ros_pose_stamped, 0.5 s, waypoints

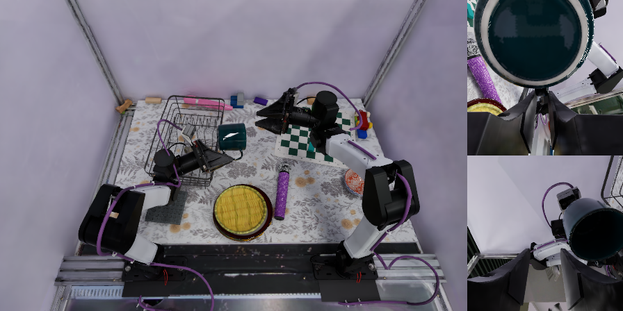R 366 -33 325, 26 97 1, -5 3 -100, 40. L 281 68 229, 39 -91 11, -38 -5 92, 13. Camera -185 50 917, 57 0 -82, -1 -100 0
right_pose: {position: {x: 0.3655, y: -0.0327, z: 0.3253}, orientation: {x: -0.693, y: 0.110, z: -0.072, w: 0.708}}
right_gripper: {position: 0.0404}
left_pose: {position: {x: 0.2814, y: 0.0682, z: 0.2295}, orientation: {x: 0.665, y: 0.012, z: 0.285, w: 0.690}}
left_gripper: {position: 0.0129}

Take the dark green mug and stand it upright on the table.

right_pose: {position: {x: 0.3657, y: -0.0327, z: 0.3301}, orientation: {x: -0.690, y: 0.099, z: -0.083, w: 0.712}}
right_gripper: {position: 0.0408}
left_pose: {position: {x: 0.2901, y: 0.0700, z: 0.2633}, orientation: {x: 0.617, y: -0.002, z: 0.352, w: 0.704}}
left_gripper: {position: 0.0000}
